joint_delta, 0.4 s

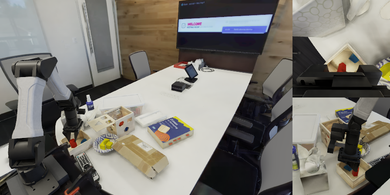R joints 44 126 60 -18 -8 1, 208 231 66, -2 16 -99, 68 -72 -14, 29. Camera -10 -493 640, 70 56 -45, 62 -79 -2

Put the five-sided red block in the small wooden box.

R501524493504501501516
